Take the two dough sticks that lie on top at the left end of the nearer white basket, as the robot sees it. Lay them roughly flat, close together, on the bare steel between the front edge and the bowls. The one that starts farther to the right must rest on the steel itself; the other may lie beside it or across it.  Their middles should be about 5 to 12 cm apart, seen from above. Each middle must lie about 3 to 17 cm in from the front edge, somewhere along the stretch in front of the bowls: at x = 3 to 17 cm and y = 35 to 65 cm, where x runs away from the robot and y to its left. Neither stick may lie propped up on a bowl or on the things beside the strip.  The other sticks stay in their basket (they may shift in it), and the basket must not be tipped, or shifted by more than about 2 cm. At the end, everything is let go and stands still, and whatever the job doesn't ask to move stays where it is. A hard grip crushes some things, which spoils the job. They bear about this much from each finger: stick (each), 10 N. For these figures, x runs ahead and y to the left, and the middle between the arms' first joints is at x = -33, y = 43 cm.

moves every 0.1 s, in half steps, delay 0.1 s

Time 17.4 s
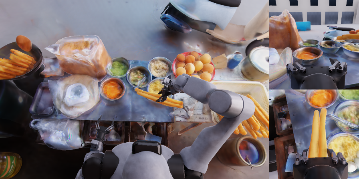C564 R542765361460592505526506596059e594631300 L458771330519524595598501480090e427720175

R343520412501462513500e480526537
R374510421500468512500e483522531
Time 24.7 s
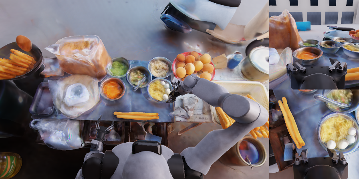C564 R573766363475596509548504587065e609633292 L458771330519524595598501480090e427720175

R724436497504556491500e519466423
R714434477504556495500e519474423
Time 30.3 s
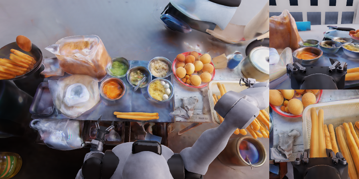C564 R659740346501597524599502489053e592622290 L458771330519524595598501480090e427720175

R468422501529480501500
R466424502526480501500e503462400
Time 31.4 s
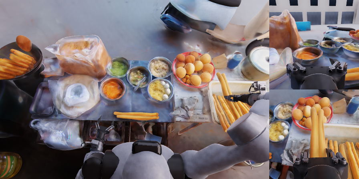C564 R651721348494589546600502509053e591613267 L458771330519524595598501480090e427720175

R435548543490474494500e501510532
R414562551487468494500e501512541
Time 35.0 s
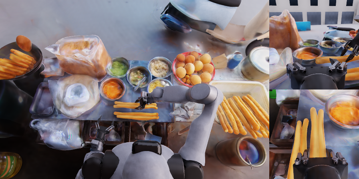C564 R506799359446584504503498600053e593665325 L458771330519524595598501480090e427720175

R498534501502498499500
R501530502e511534507
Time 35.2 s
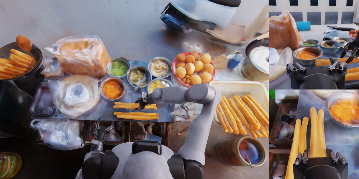C564 R505802359446584504503497600053e593669326 L458771330519524595598501480090e427720175

R501524502e518534503
R499516503
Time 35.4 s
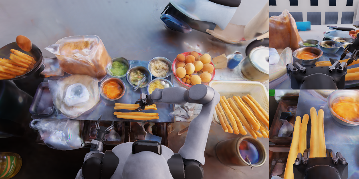C564 R506806359447585504502497600053e593671326 L458771330519524595598501480090e427720175

R497514502
R498508504
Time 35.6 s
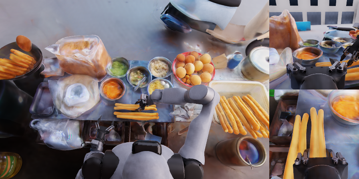C564 R506807359447585504503497600053e594674327 L458771330519524595598501480090e427720175

R498508501
R499512503e513522499
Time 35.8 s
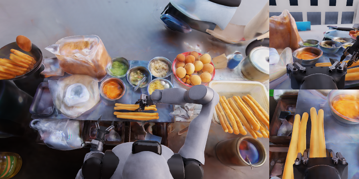C564 R506808359447585504503497600053e594675327 L458771330519524595598501480090e427720175

R498516501e514526501
R498508501
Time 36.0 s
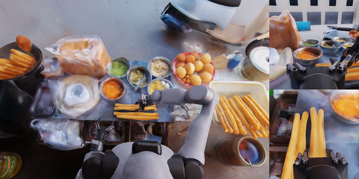C564 R506810359447585504502497600053e595676327 L458771330519524595598501480090e427720175

hold
hold
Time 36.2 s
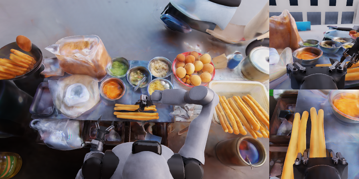C564 R505810359447584504502497600053e596678327 L458771330519524595598501480090e427720175

hold
hold
R501500502500500500514
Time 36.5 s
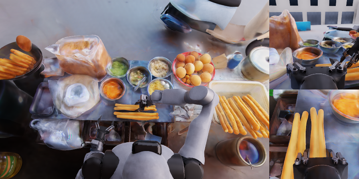C564 R505810359447584504503497600053e596678327 L458771330519524595598501480090e427720175

R500500500500500500506
hold
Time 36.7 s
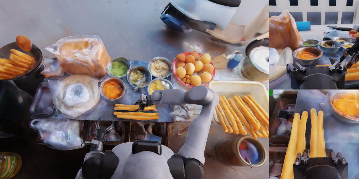C564 R505810360447584504503497600059e596678327 L458771330519524595598501480090e427720175

hold
hold
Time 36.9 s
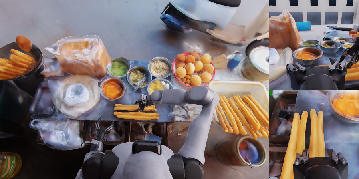C564 R505810360447584504503497600060e596678327 L458771330519524595598501480090e427720175

hold
hold
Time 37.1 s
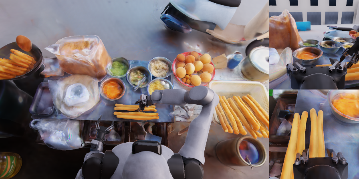C564 R505810360447584504503497600059e596678327 L458771330519524595598501480090e427720175

R500476500
R500452500
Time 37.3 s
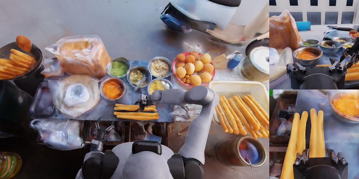C564 R506810360447585504503497600059e596677327 L458771330519524595598501480090e427720175

R503428501501500502531
R506422494501500502531
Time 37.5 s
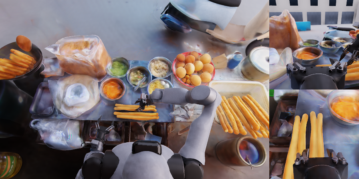C564 R506804360447584504503497600064e598673325 L458771330519524595598501480090e427720175

R512410493500500500522
R514400489500500500507
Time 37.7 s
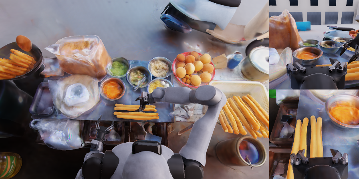C564 R507796359447584504503497600087e600667322 L458771330519524595598501480090e427720175

R515396491
R516398488
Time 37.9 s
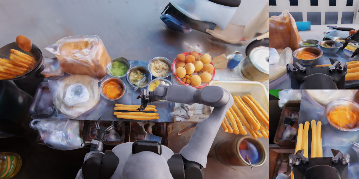C564 R509785358447584504503497600090e604661318 L458771330519524595598501480090e427720175

R509438492
R502480499
